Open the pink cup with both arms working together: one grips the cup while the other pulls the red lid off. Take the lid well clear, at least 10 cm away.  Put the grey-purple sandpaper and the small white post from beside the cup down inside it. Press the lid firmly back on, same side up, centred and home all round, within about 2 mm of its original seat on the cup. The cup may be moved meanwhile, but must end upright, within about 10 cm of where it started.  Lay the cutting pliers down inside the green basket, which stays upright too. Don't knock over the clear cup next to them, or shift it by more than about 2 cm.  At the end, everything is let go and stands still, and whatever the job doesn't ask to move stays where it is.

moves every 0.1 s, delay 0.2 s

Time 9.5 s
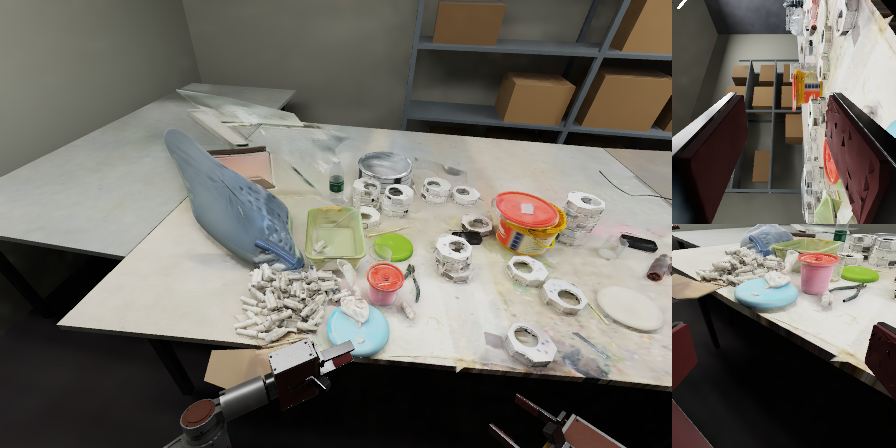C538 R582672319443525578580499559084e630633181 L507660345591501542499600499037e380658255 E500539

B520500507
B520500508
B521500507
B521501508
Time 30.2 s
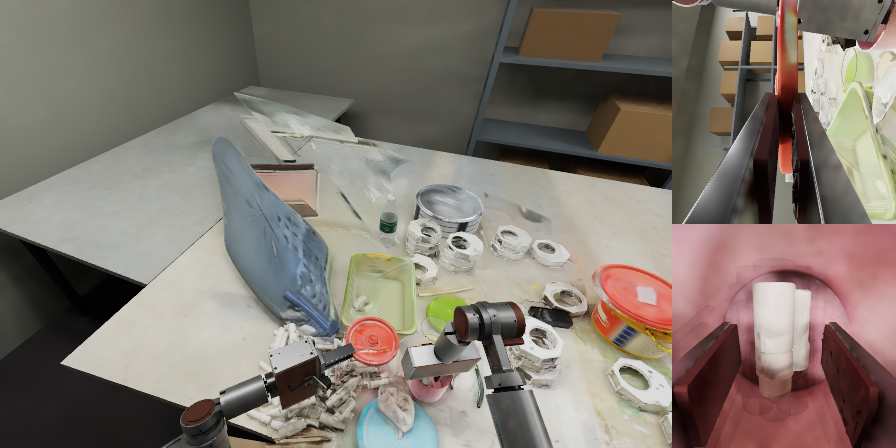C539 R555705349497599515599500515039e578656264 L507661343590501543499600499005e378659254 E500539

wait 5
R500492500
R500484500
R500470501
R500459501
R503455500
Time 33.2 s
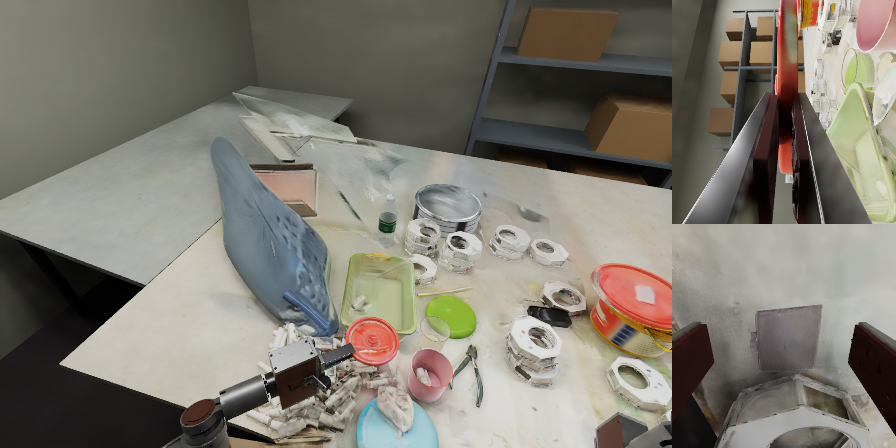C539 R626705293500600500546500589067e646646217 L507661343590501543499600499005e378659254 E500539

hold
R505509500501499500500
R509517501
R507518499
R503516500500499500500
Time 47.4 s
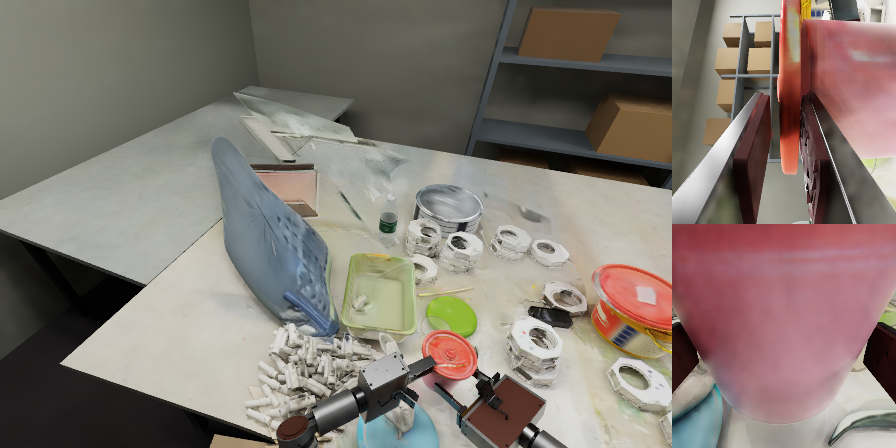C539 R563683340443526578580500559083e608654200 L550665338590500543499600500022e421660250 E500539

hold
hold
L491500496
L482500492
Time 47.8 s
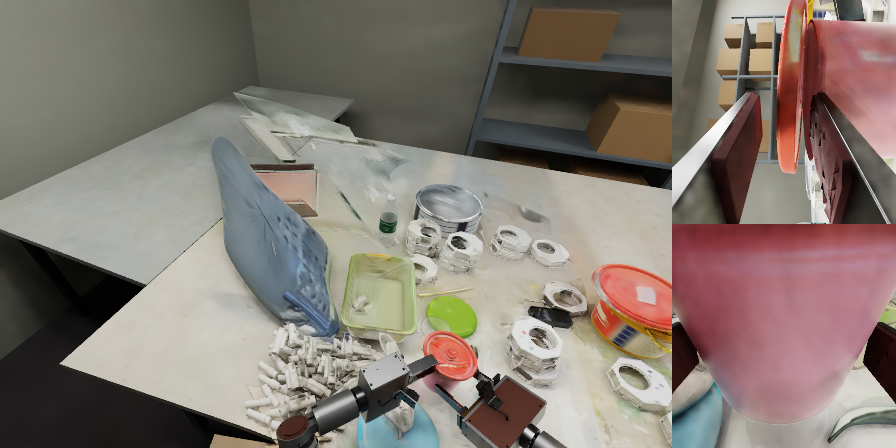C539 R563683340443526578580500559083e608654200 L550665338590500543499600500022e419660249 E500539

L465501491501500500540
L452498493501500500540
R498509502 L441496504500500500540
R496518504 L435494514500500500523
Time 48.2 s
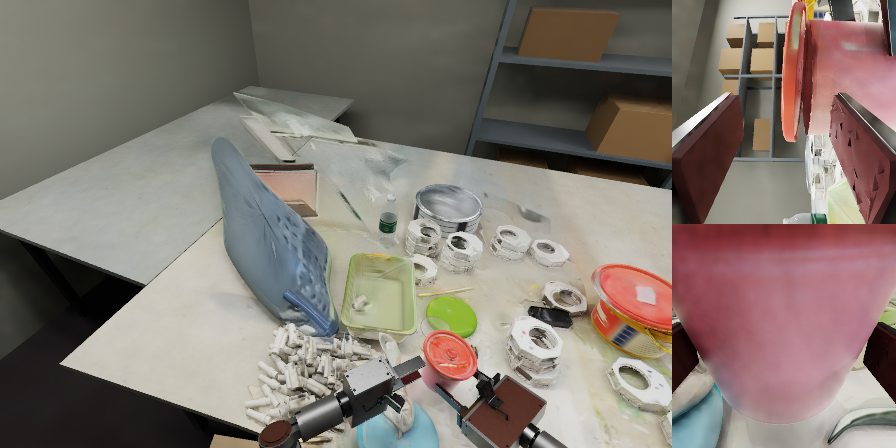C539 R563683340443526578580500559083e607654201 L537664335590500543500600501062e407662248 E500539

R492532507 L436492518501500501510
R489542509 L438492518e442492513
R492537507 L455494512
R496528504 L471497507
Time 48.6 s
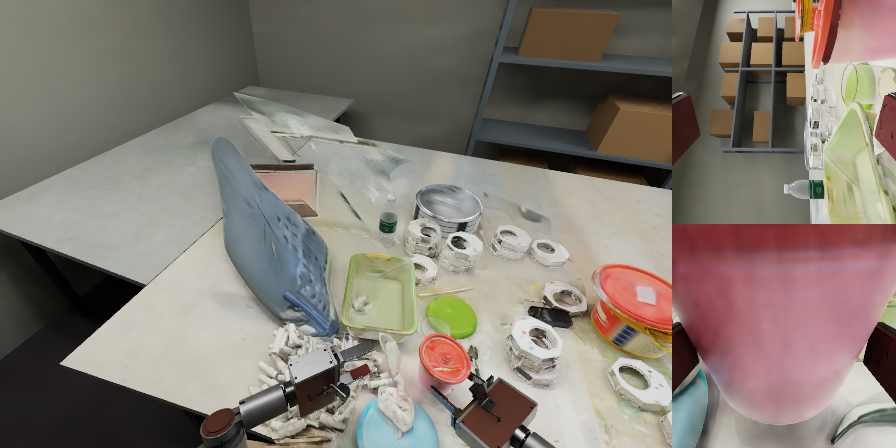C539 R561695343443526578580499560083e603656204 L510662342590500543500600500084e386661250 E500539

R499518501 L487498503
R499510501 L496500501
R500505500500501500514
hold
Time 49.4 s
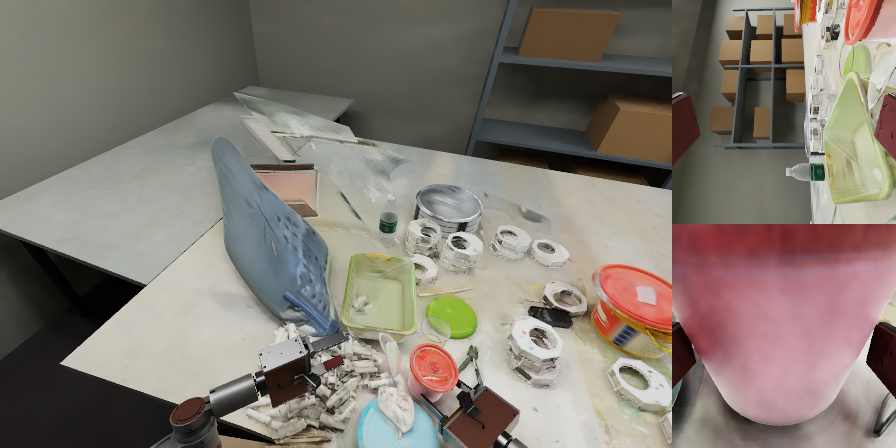C539 R559703344443525578580499559085e597657208 L502661344590501543499600500084e377659252 E500539

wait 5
R506500493
R511499485500499500500
R516488478496499498500
R520476475493501495500
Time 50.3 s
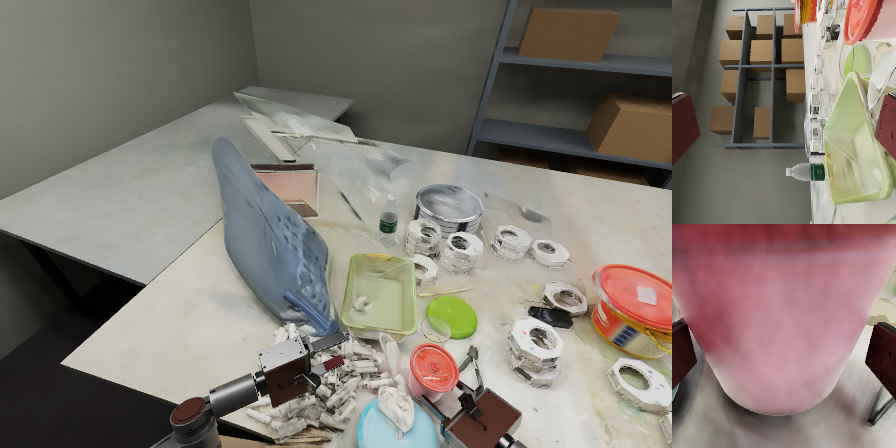C539 R561704341443525578580500559085e600656205 L502661344590501543499600500084e377659252 E500539

R512478482488501491500
R505485492488501490500
R503481497488500487500
R504485498489502490500
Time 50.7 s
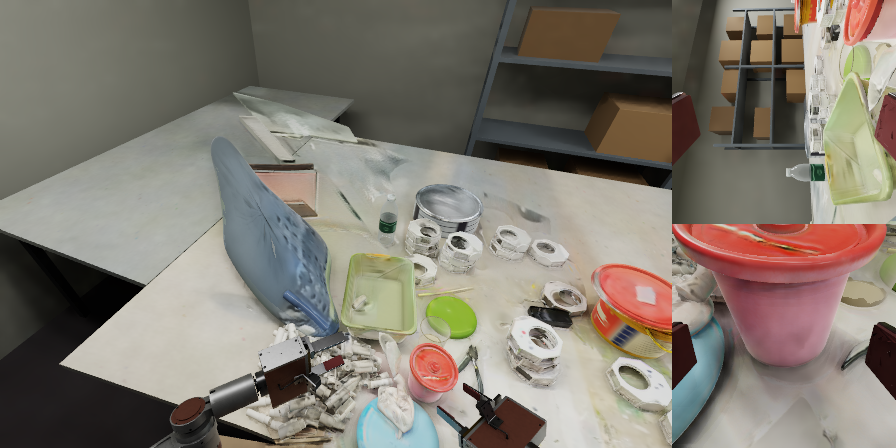C539 R567695334447542574582502558085e609653198 L502661344590501543499600500084e377659252 E500539

R506483501484503486460e476513526
R501477500475505484460e466523557
R499474508474506482460
R496479512474507483460
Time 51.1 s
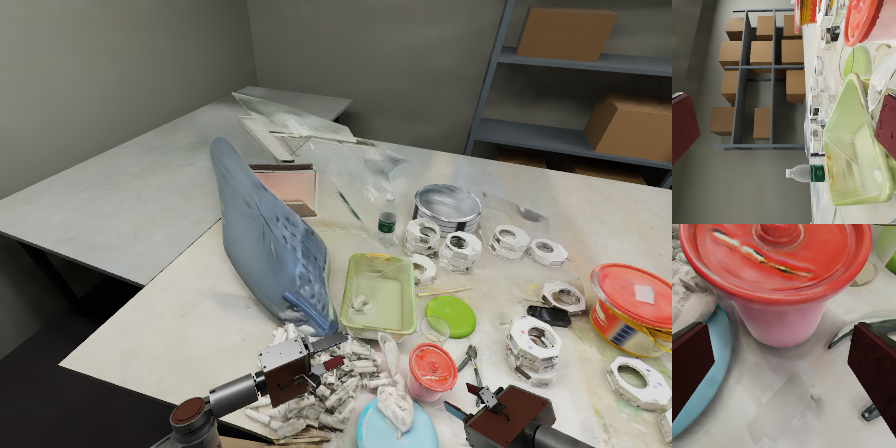C539 R567688333461570559585503553050e606656213 L502661344590501543499600500084e377659252 E500539

R488484520473509485463
R483489526473510486479
R481493527476509488500
R482497525479509489500
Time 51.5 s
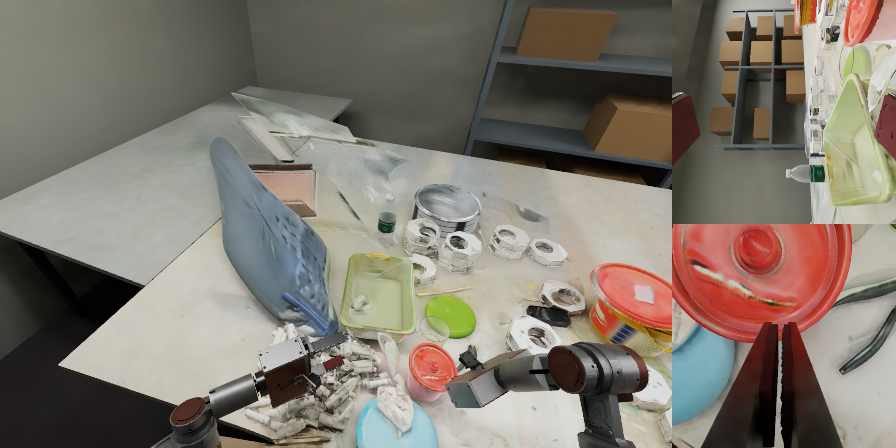C539 R564682339486595528592502540000e590659252 L502661344590501543499600500084e377659251 E500539

R485504520488505494500
R488510515496501498500
R494509506
R499502501
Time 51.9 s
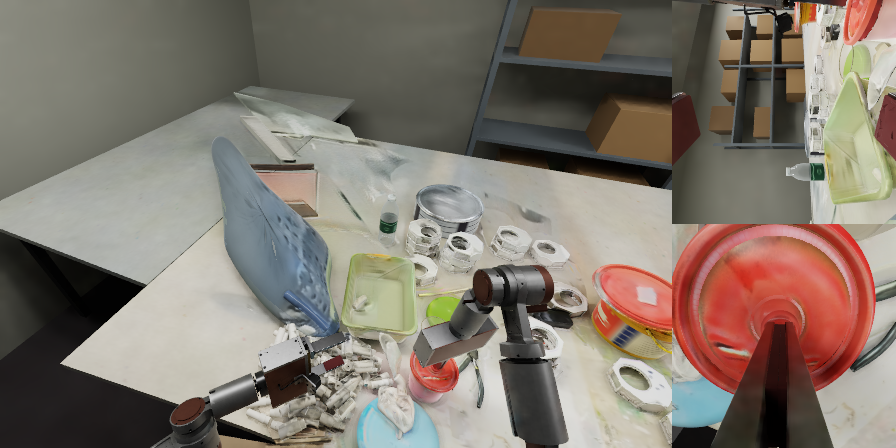C539 R557684348496600509595500533000e580653275 L502661344590501543499600500084e377659251 E500539

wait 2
R500500500
R499502501500501500500
R500503500
R500504500
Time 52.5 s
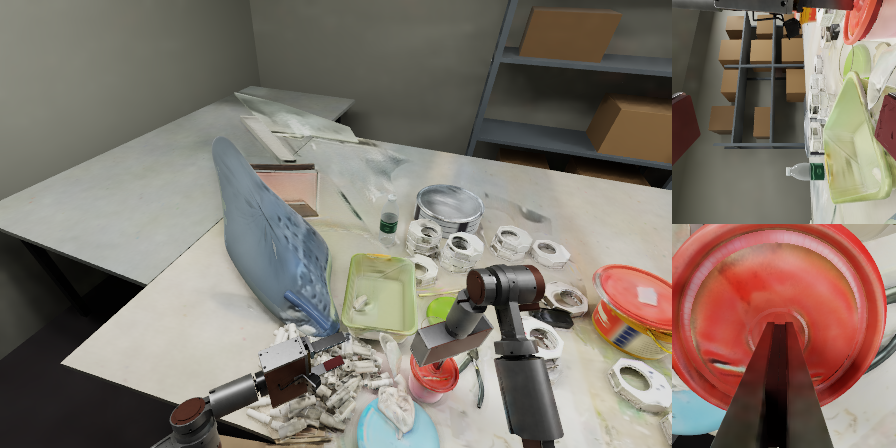C539 R557685348497600508595500532000e579652276 L502661344590501543499600500084e377659252 E500539

R500503501
R500503500
R500504500
R500504500
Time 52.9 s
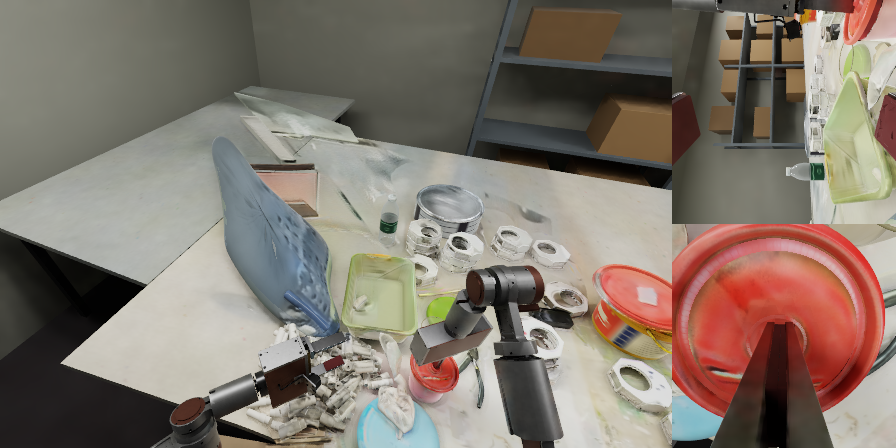C539 R557686349497600509595500532000e579652275 L502661344590501543499600500084e377659252 E500539

R500503500
R500503500
R500502500
R501502500
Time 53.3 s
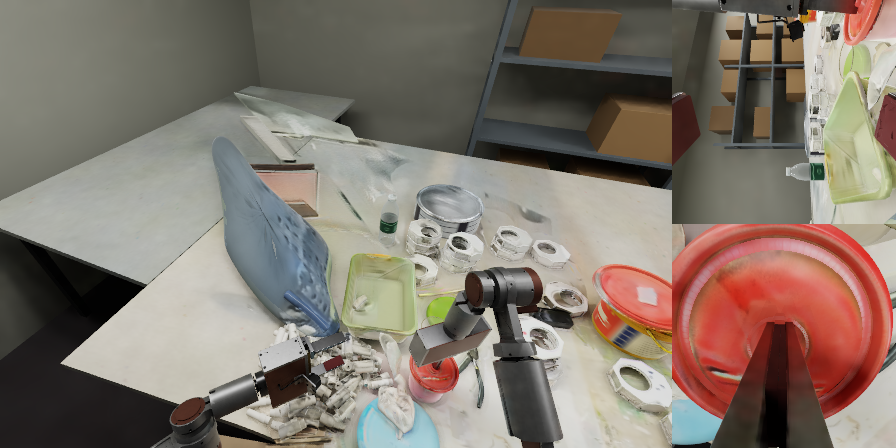C539 R557687349497600509595500532000e579653275 L502661344590501543499600500084e377659252 E500539

hold
R500502500
R500503500
R500503500
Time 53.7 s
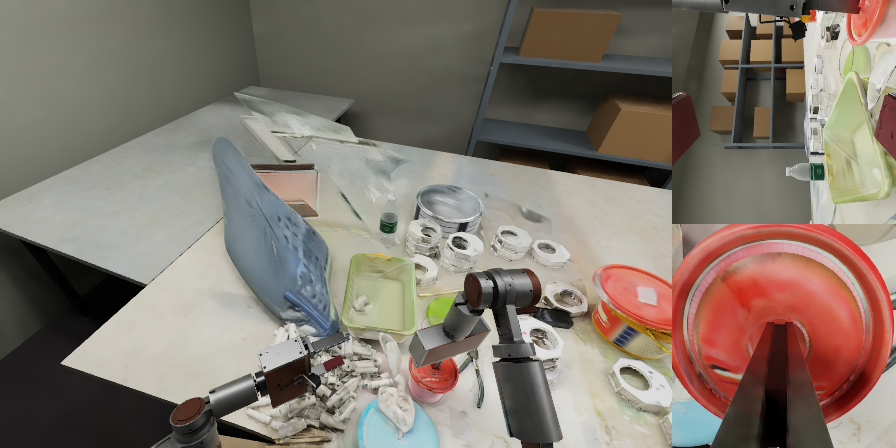C539 R557688349497600509595500532000e579653275 L502661344590501543499600500084e377659252 E500539

R500500500
R500500500
R500500500
R500499499
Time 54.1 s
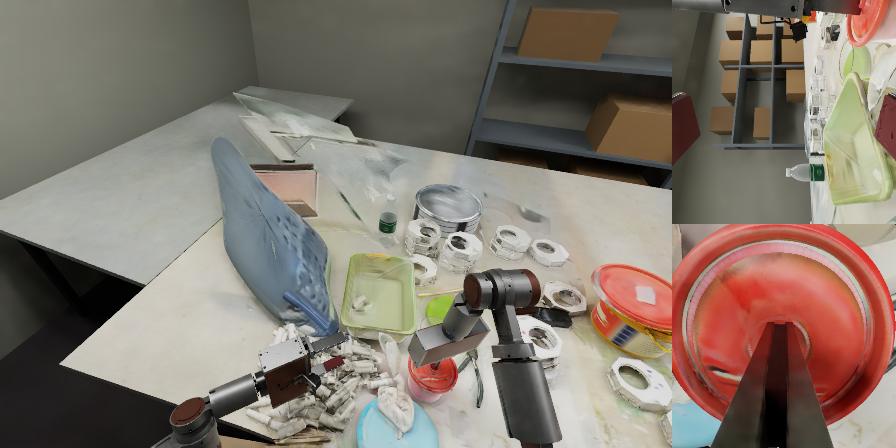C539 R556688349496599509595500532000e579653275 L502661344590501543499600500084e377659252 E500539

R500498499
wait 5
R500492500
R500484500
R509485503499506500540
R517488507499512501540
R528495510498521501540
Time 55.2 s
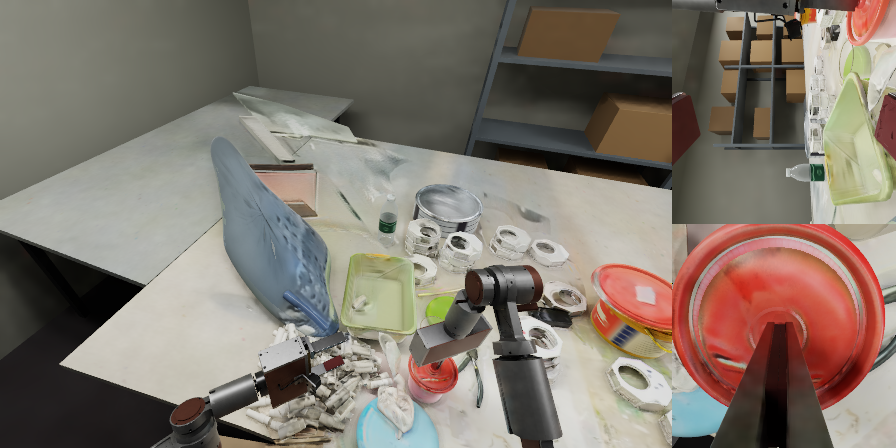C539 R558684348497600508596500528014e579652277 L502661344590501543499600500084e377659252 E500539

R537501513497528501525
R541502515498530502513
R541503515497530502500
R540508514497529501500
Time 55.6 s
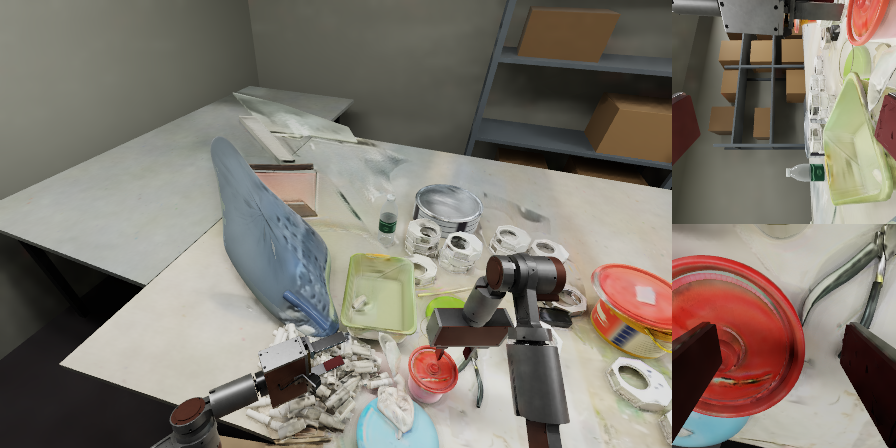C539 R571683353497600506600503491061e581650281 L502661344590501543499600500084e377659252 E500539

R539512514497528501500
R527526509498519501500
R515538505499510501500
R506533501500504500500
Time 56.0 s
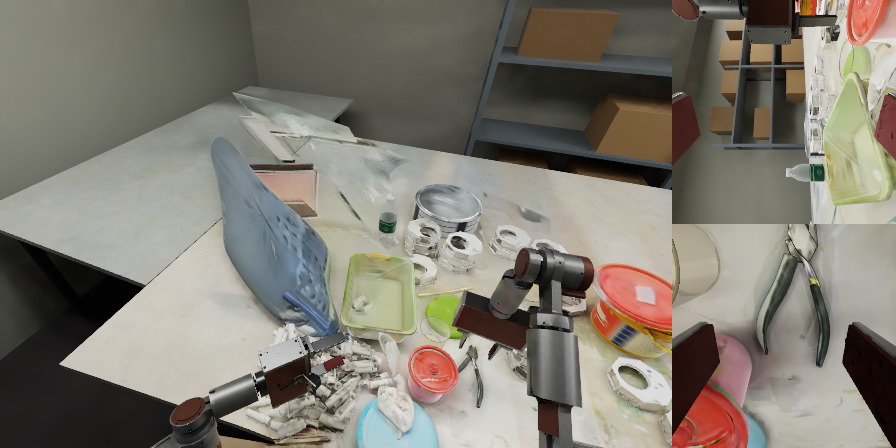C539 R587688360497600504589504454061e583649284 L502661344590501543499600500084e377659252 E500539

R501523500
R500511500
R500503499
hold
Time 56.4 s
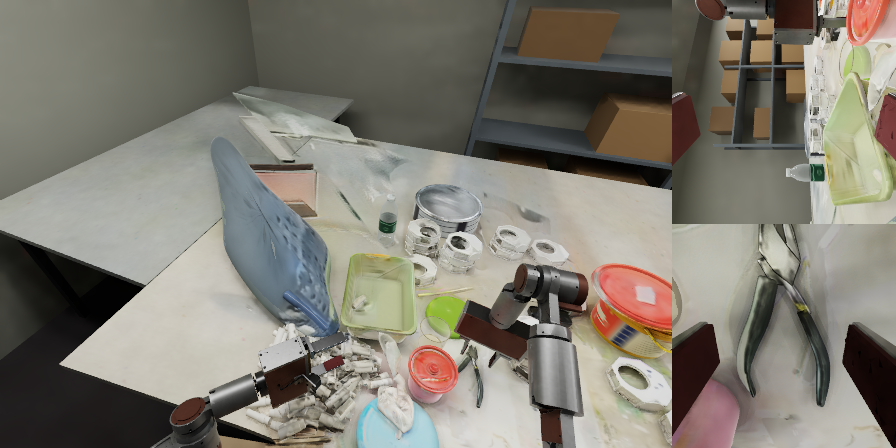C539 R589699360498600503587504451061e584650281 L502661344590501543499600500084e377659252 E500539

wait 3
R501509501
R501518501
R501524500
R501526500499500501500
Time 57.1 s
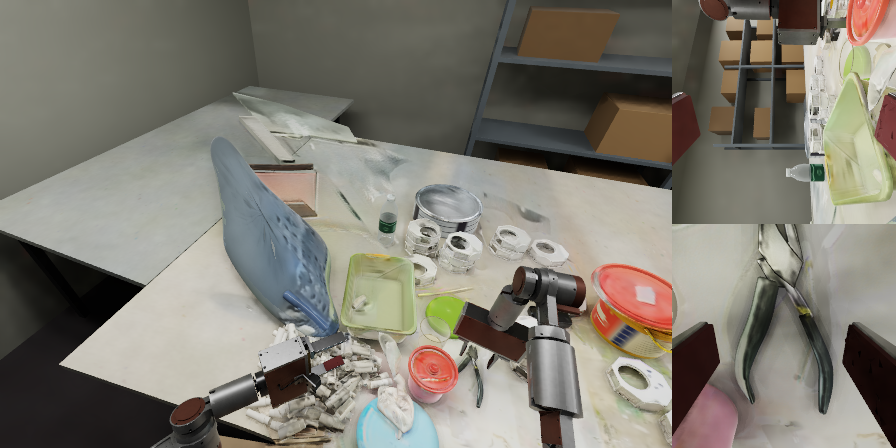C539 R589702360497600503587504451061e584650281 L502661344590501543499600500084e377659252 E500539

R500519500
R500511500
R500507500
R500506500
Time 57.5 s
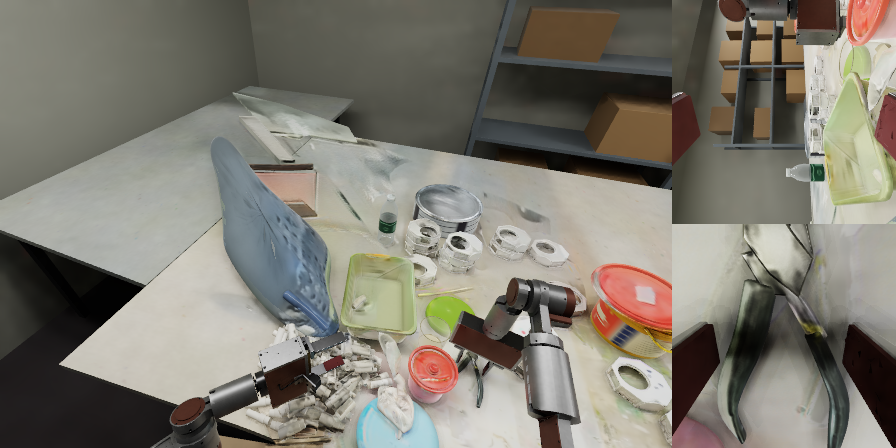C539 R588710360497600502587504451061e584651279 L502661344590501543499600500084e377659252 E500539

R500503500500500500460
R500501500500500500460
R500501500500500500460
R500500500500500500460
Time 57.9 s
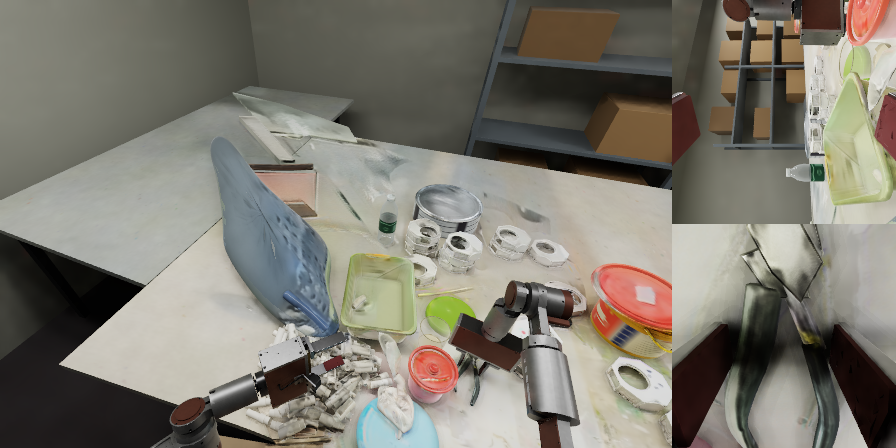C539 R588712360496600502587504451048e584651279 L502661344590501543499600500084e377659252 E500539

R500500500500500500460
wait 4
R500491500500497500490
R500481500500493499490
R500465500501491499490
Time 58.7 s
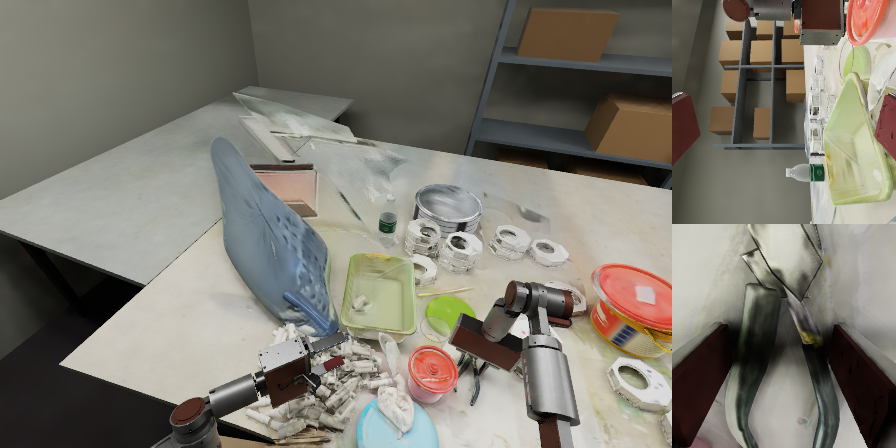C539 R588712359496600501588504453048e585651279 L502661344590501543499600500084e377659252 E500539

R500451501501491500490
R500442502500495500490
R499438502
R486454511502498499490
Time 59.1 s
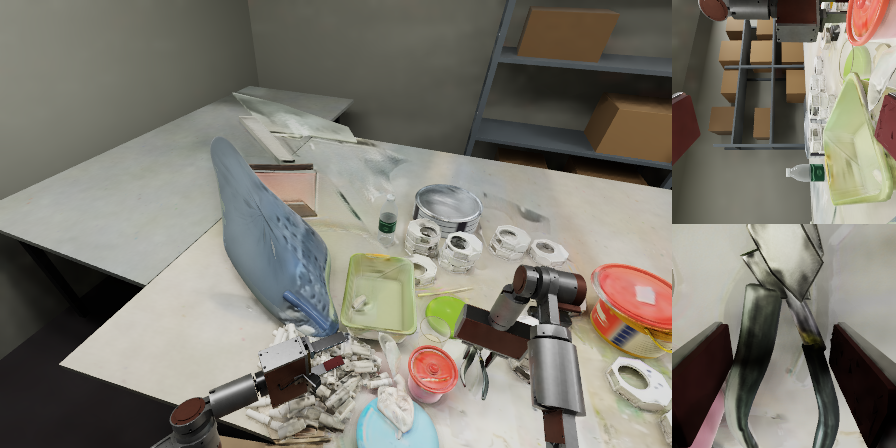C539 R588693359496600501593504463047e585649284 L502661344590501543499600500084e377659252 E500539

R475472520504496499490
R460489530506494498490
R450499539507492497490
R444502541507491497490
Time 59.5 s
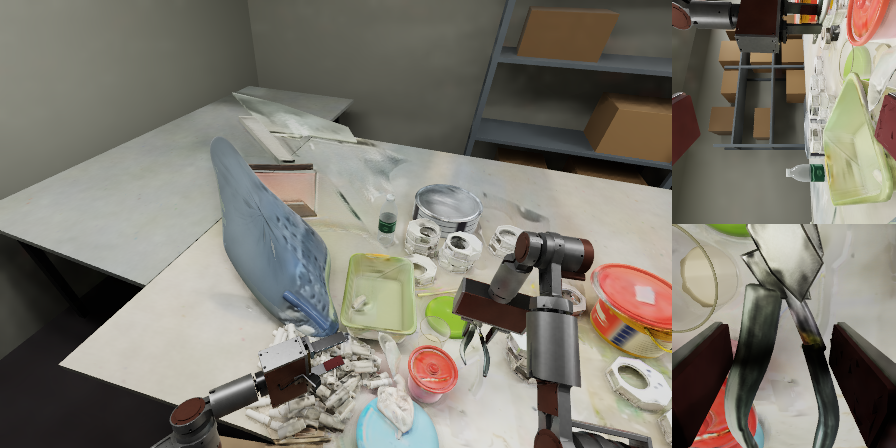C539 R580679367499600507594503467047e581643292 L502661344590501543499600500084e377659252 E500539

R445501541508492498490
R445502540508492498490
R445502541508492497490
R447501539507492497490e486476521
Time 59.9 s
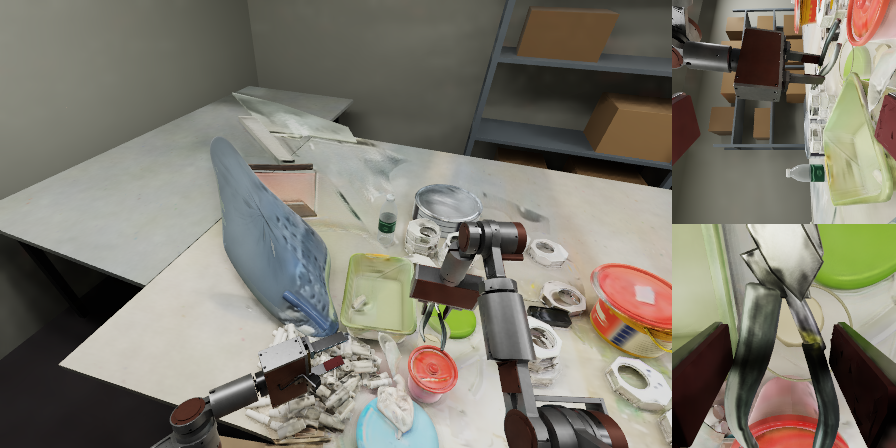C539 R557681385501598518598503479047e571636298 L502661344590501543499600500084e377659251 E500539

R449500538507492497490e489474523
R464499528505494498490
R477498518503497499490
R489500508
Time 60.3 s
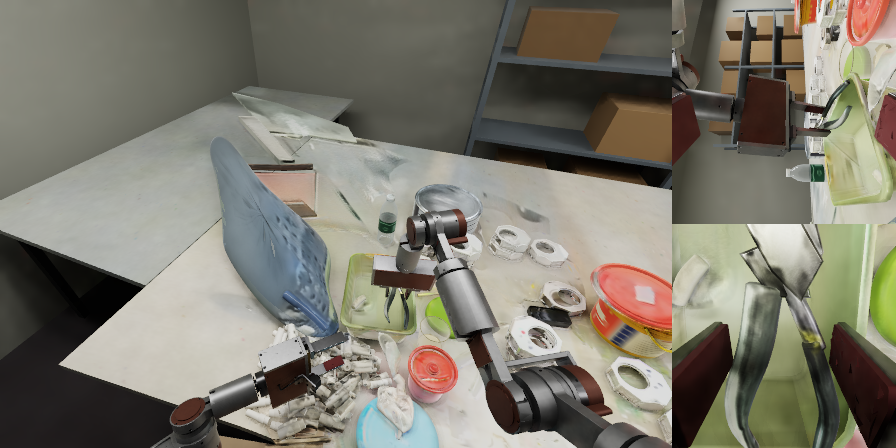C539 R537682399503596526600500490048e565628304 L502661344590501543499600500084e377659251 E500539

R497499503
hold
hold
R500507502
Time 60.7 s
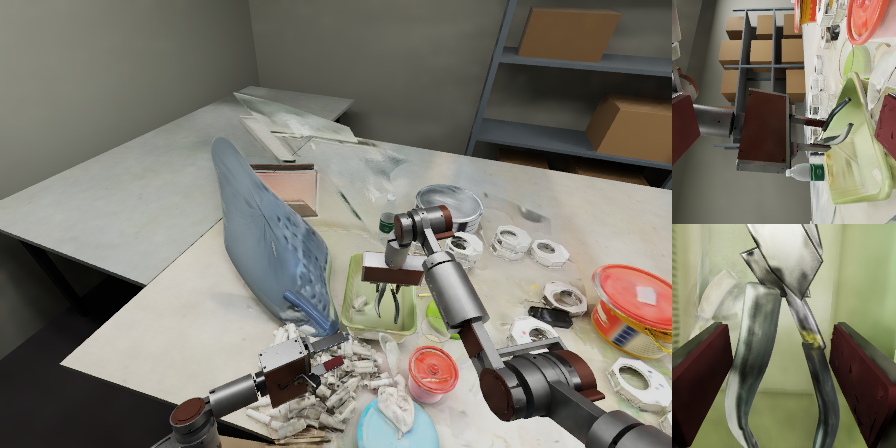C539 R534682401503596527600500490048e563625307 L502661344590501543499600500084e377659251 E500539

R501513504
R501526505501499500490
R501537505
R501539503
R501539501
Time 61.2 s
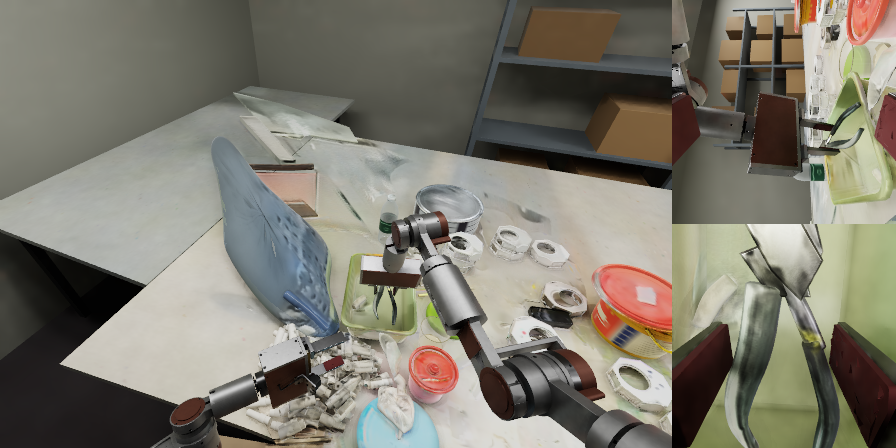C539 R533691404502596529600500492048e563625307 L502661344590501543499600500084e377659251 E500539

R500529500
R500520500
R500513501e505498504
R500510500
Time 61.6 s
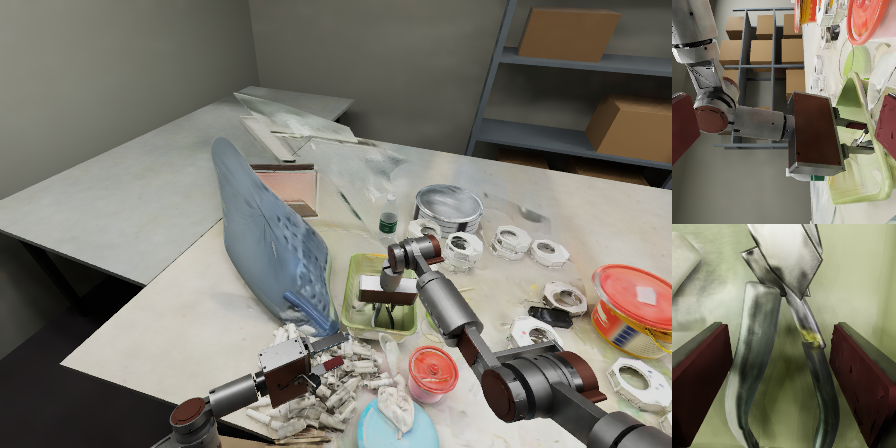C539 R533705403502596528600500492048e564625307 L502661344590501543499600500084e377659251 E500539

R501505500500500500514
R500501500500500500514
R500500500500500500510
hold
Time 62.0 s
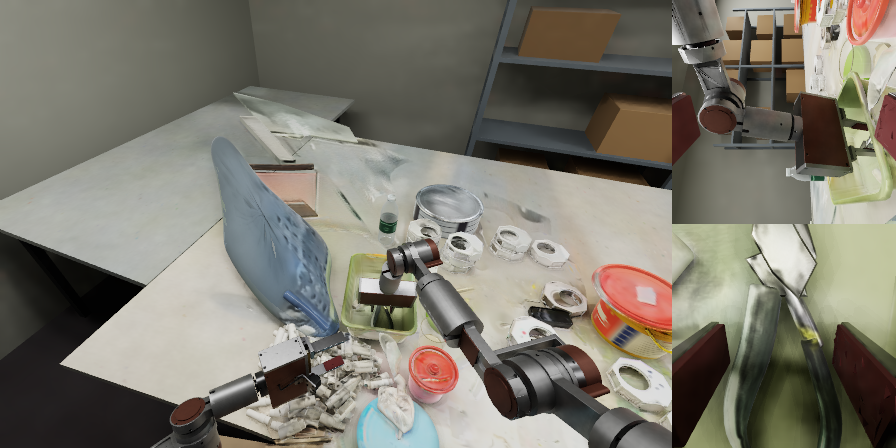C539 R533707403502596529600500492062e565625307 L502661344590501543499600500084e377659252 E500539

hold
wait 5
R500493499
R500484499
R500467497
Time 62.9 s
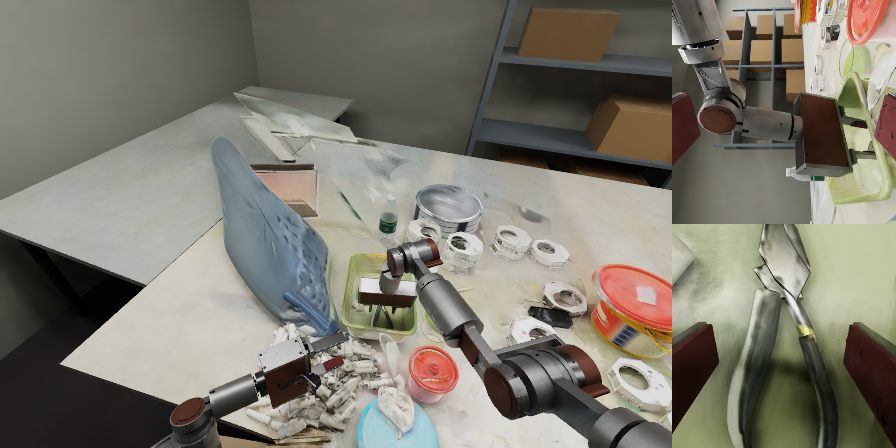C539 R533706403502596528600500492062e565625307 L502661344590501543499600500084e377659251 E500539

R499453495
R501445491
R503442489500498500500
R513454476501494500522
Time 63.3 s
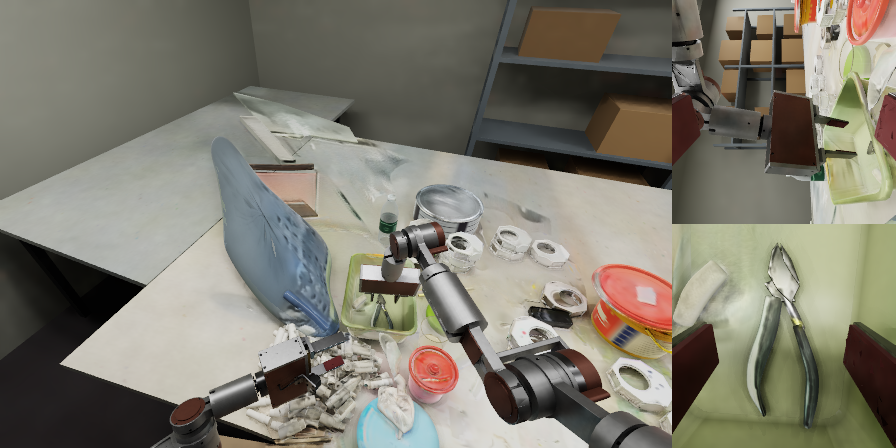C539 R534688401502596529600500492062e566628305 L502661344590501543499600500084e377659251 E500539

R522466464502491500522
R530482453501488500508e537537474
R534488450502487500500e544536472
R535492451503487500500
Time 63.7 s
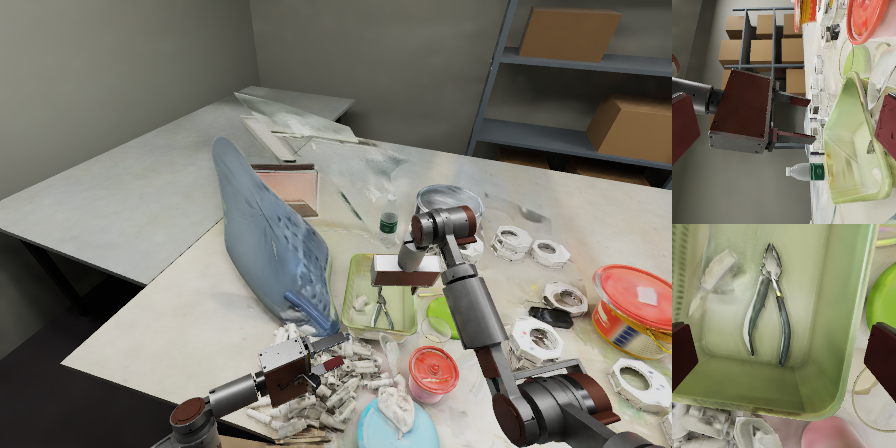C539 R541671388498595531600501505083e573636298 L502661344590501543499600500084e377659252 E500539

R532493454502488500500
R523495468501492500500
R515497480501495500500
R507499491
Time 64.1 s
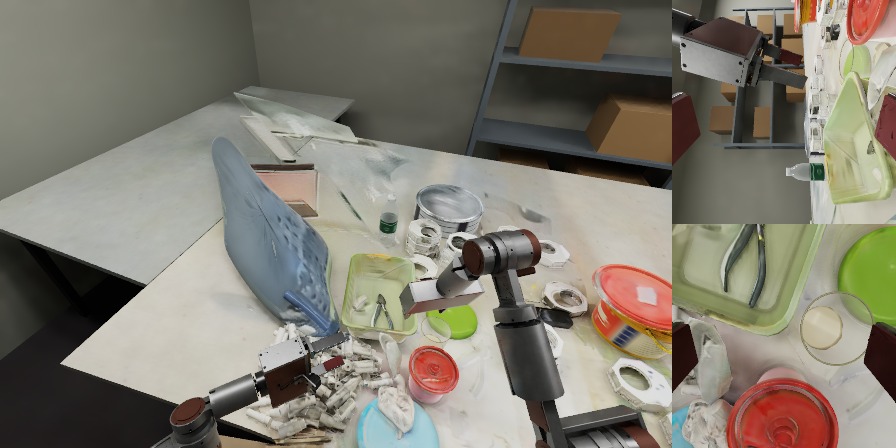C539 R554668370493594534598500521083e586647289 L502661344590501543499600500084e377659252 E500539

R502500497
hold
hold
hold
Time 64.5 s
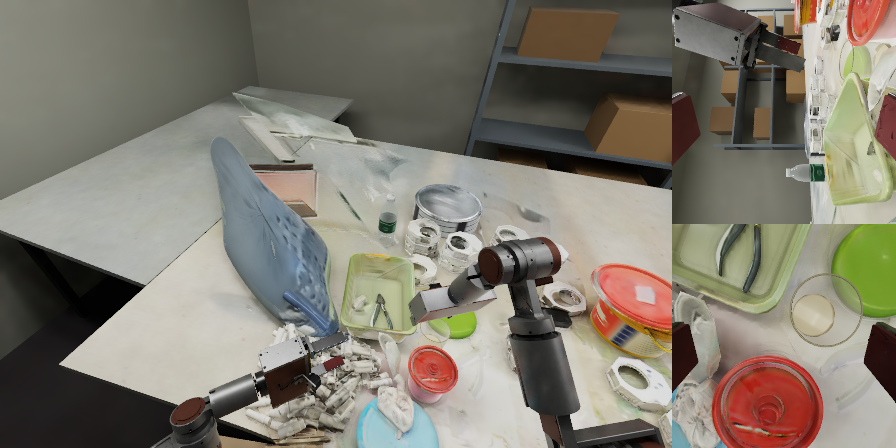C539 R555667368492594534597500524083e589649286 L502661344590501543499600500084e377659252 E500539

hold
hold
hold
hold
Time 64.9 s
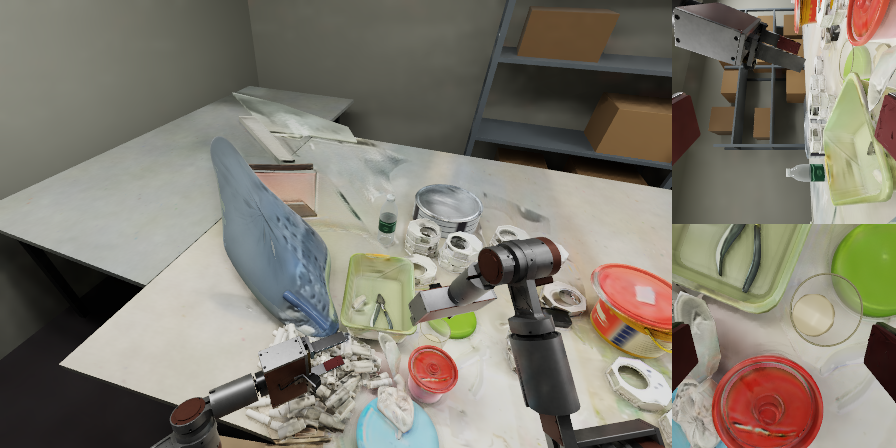C539 R555667368492594534597500524083e589649286 L502661344590501543499600500084e377659252 E500539

hold
hold
hold
hold
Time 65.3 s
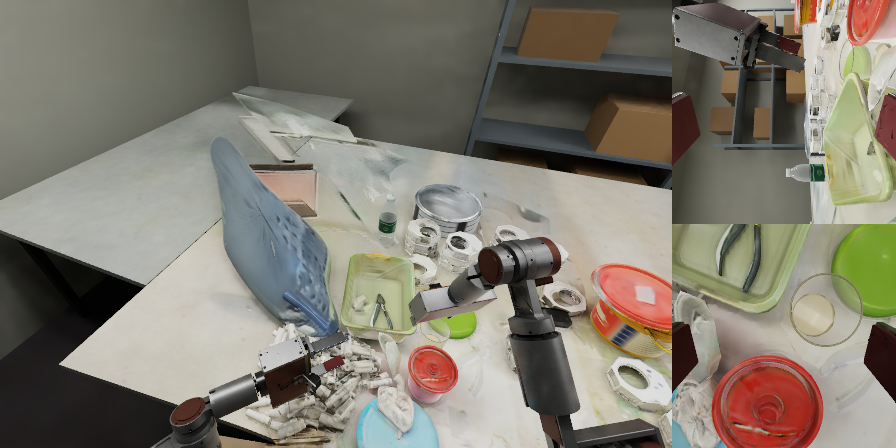C539 R555667368492594534597500524083e589649286 L502661344590501543499600500084e377659252 E500539

hold
hold
hold
hold
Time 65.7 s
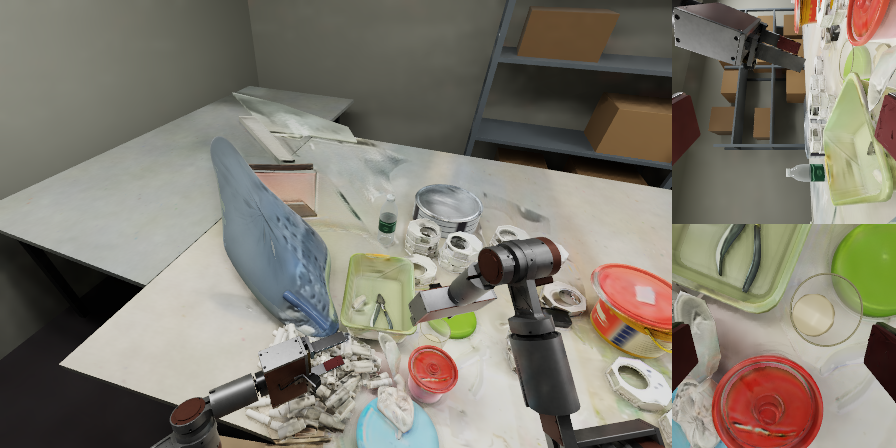C539 R555667368492594534597500524083e589649286 L502661344590501543499600500084e377659252 E500539

done
